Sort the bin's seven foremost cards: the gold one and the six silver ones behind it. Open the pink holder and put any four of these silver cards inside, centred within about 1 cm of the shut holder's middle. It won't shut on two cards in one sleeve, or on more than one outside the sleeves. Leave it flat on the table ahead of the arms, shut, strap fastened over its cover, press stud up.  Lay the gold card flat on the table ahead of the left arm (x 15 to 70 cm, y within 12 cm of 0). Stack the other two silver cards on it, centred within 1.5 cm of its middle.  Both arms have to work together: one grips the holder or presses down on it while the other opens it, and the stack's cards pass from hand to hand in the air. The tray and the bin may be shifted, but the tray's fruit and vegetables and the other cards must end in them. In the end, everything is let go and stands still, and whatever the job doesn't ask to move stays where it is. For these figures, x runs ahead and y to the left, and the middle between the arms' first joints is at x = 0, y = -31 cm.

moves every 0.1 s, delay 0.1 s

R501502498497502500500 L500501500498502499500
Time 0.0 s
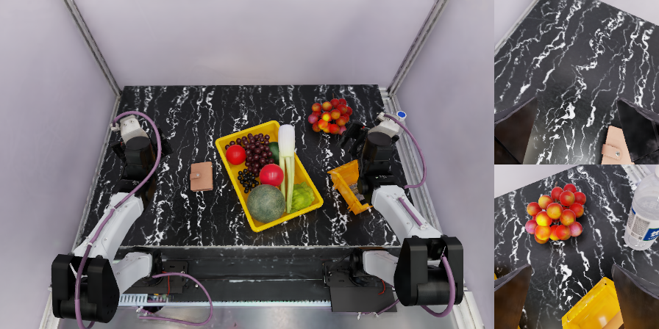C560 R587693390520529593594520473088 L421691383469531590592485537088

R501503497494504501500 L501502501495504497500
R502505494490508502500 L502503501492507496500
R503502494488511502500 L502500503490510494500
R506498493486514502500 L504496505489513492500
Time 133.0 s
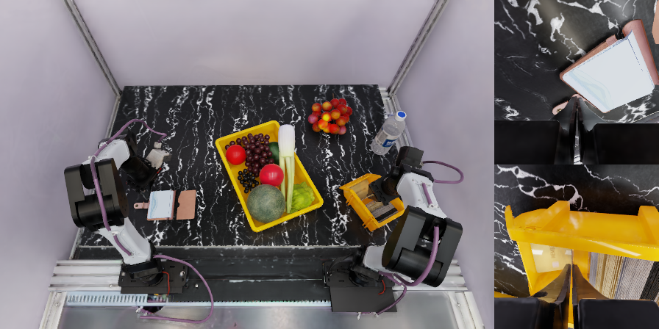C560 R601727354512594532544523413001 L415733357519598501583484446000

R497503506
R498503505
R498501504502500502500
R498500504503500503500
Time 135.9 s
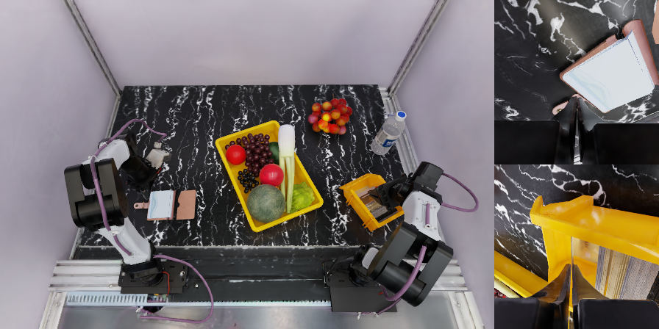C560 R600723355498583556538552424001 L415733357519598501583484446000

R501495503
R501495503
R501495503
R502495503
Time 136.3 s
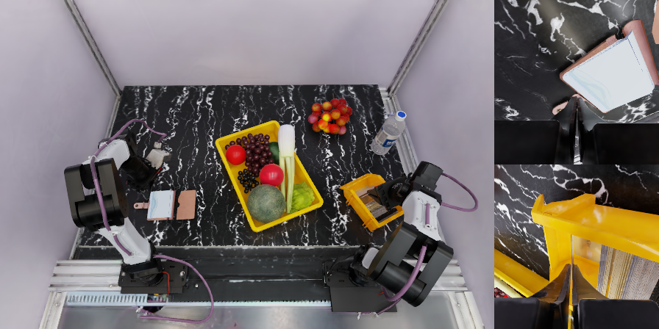C560 R600722355497583556538553424001 L415733357519598501583484446000

R502496502
R501498501
hold
hold
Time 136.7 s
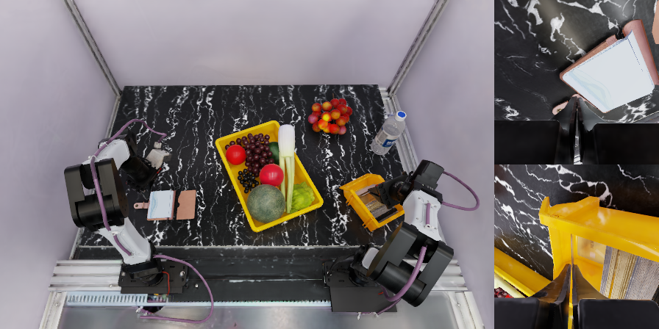C560 R600721356498582557538554425001 L415733357519598501583484446000

hold
R500501499497500498500
R500501499494500497500
R501501498490500495500
R503504495485502493500
R504508492480503491500
R504512488476504490500
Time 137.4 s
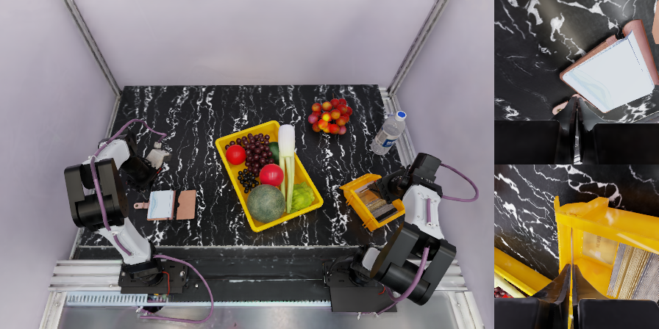C560 R599719358499584554543549424001 L415733357519598501583484446000

R506512486473505489500
R508512484472505488500
R509512482471506486500
R509512481470506486500
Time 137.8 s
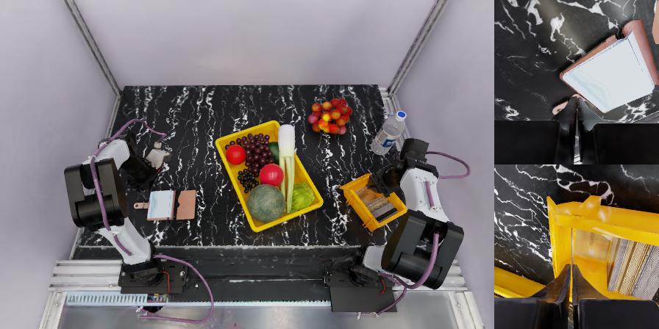C560 R598719359507593537547530417001 L415733357519598501583484446000

R509513478471506486500
R511514477473505486500
R512514475477505487500
R512513475481504489500
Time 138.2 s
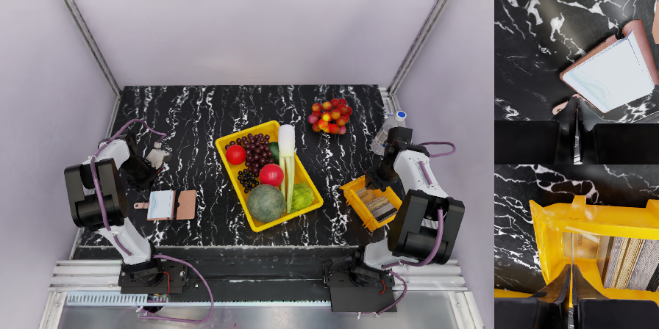C560 R598722359517597517549507413001 L415733357519598501583484446000

R512511478486504491500
R511510481490503493500
R509508484492503494500
R507508485492502495500
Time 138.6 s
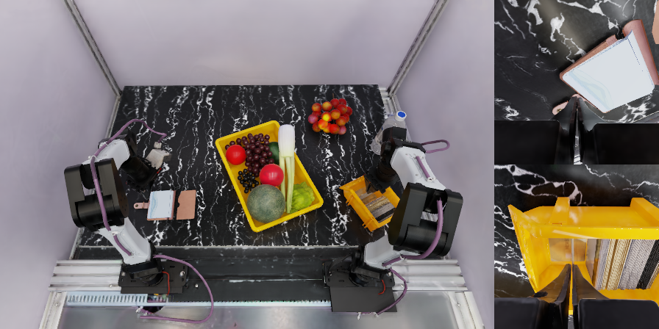C560 R600724356521597510547498412001 L415733357519598501583484446000

R507508485492502496500
R506508485492502496500
R506508485493502496500
R506507485493502496500
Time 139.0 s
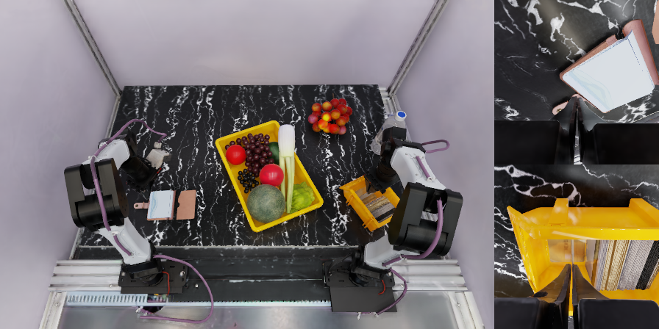C560 R600724356522597509547498412001 L415733357519598501583484446000

R505507486493502496500
R505507487494501497500
R503506489495501498500
R501503493
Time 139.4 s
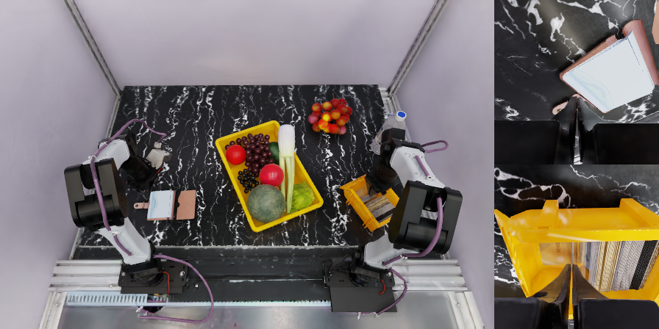C560 R601725354525597504546492411001 L415733357519598501583484446000

R500501497
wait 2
R498501499
R498502498
R498503498
R499504497
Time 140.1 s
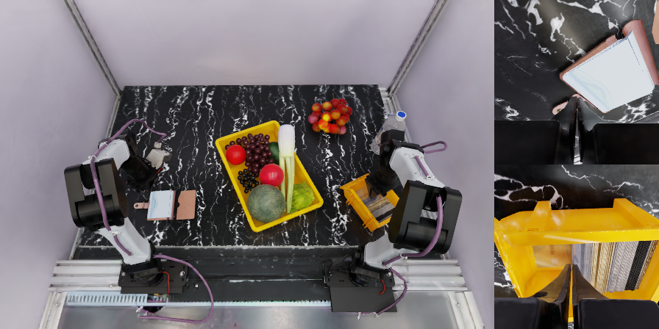C560 R602726353526596503545490411001 L415733357519598501583484446000

R499504498
R499504499
R498504499
R499505499
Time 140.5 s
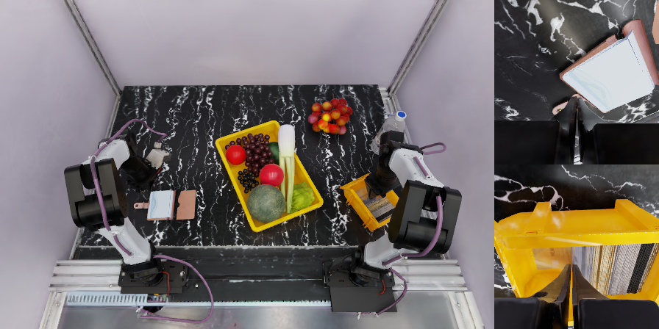C560 R602727353526596503545491411001 L415733357519598501583484446000

R499504499
R499503499
R498503498
R498503497
R498503497
R498503497
R498503498
R498503498
R498503498
R498503498
R498503498
R498503498
R498503498
R497503500501500502500
R496503502502500502500
R496503504503500503500
R495503507504500504500
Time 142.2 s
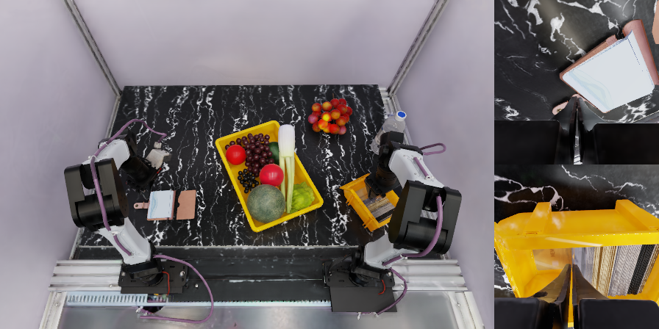C560 R602727353526596504545491411001 L415733357519598501583484446000

R494503508504500504500
R493503510505500504500
R493503511505500504500
R492503513505500504500
R492503514505500504500
R492503516506500504500
R491503517506500504500
R491503519506500504500
R490503521507500505500
R489503522507500505500
R488503524507500505500
R488503525507500505500
R488503525508500505500
R488503525508501506500
R488503524509501506500
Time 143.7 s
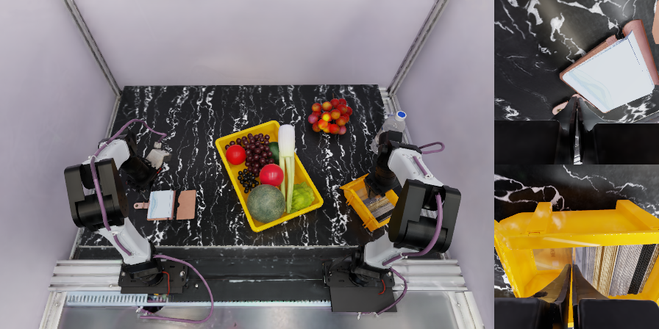C560 R602727353527596503546490412001 L415733357519598501583484446000

R488503524509501506500
R488503524509501506500
R488503524509501506500
R488503524509501506500
R488503524509501506500
R488503524509501506500
R488503524509501506500
R488503524509501506500
R488503524509501506500
R488503524509501506500
R500500500500500500500
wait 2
R498500501
R497501503503500503500
R496501505506500505500
R495501507508500506500
R493501510510500508500
R492501513509500507500
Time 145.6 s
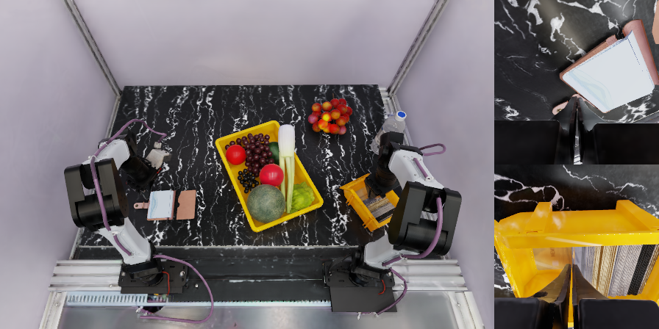C560 R602727353526596506546493411001 L415733357519598501583484446000

R491501515508499507500
R490501517508499506500
R489501519509499507500
R488501521510499507500
R488501522510499508500
R487501524511499508500
R486501526512499508500
R486501526512499508500
R487501526512500508500
R487501526512500508500
R487501526512500508500
R487501526512500508500
R487501526512500508500
R487501526512500508500
R487501526512500508500
R487501526512500508500
R487501526512500508500
R487501526512499508500
R487501526512499508500
R487501526512500508500
R500500500500500500500
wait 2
R498500501
R498499501502500502500
R498498500503500503500
R498497499504500504500
R497495499505499506500
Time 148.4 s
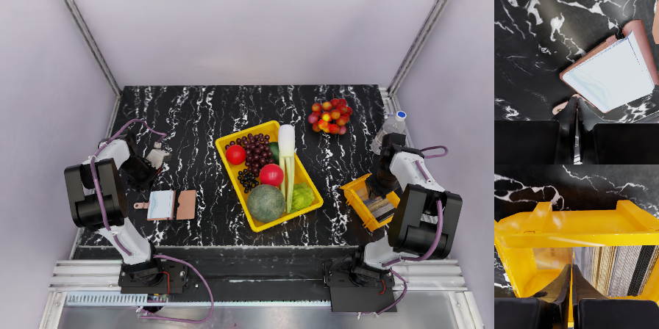C560 R602727352525597507545494411001 L415733357519598501583484446000

R497495499504499505500
R496496500503498504500
R495496500503498503500
R495496500502498503500
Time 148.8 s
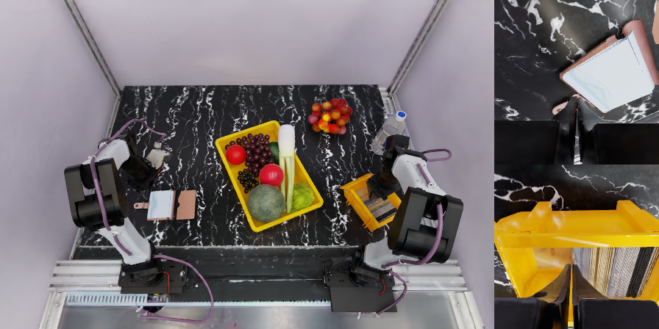C560 R602727352523597509545498411001 L415733357519598501583484446000

R495496500502499503500
R495495501502499503500
R496496501502499503500
R496496501502499503500
R496496501502499503500
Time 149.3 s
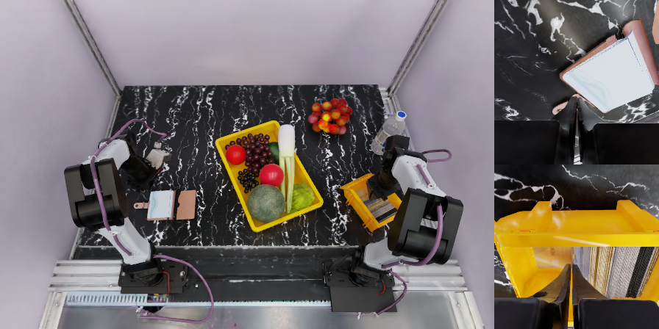C560 R602727352523597510545498411001 L415733357519598501583484446000

R497496501
R498496502
R501497502
R502497503
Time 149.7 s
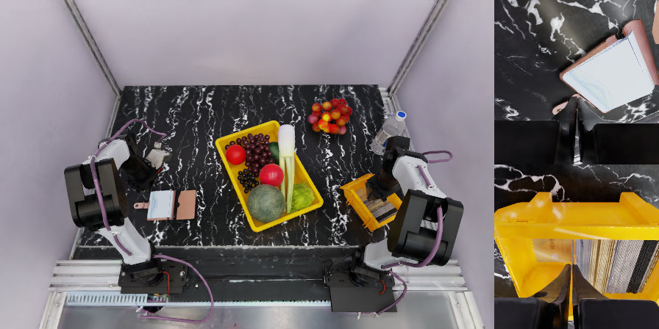C560 R600727351519598510546500411001 L415733357519598501583484446000

R502497503
R502497503
R502498503
R502498503
R502498503
R502498503
R502498503
R502498502
R503498503
R504497503501500498500
R504497503
R505497503501500497500
R506497503501500497500
R506496503501499496500
R506496503501499496500
R506496503501500497500
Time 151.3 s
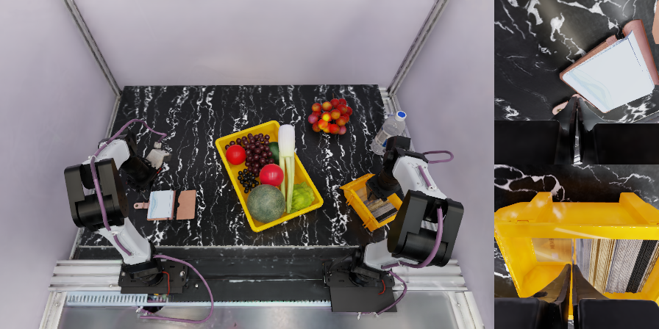C560 R600726351520598510546500411001 L415733357519598501583484446000

R505497503501500497500
R505497503
R504498503
R503499502
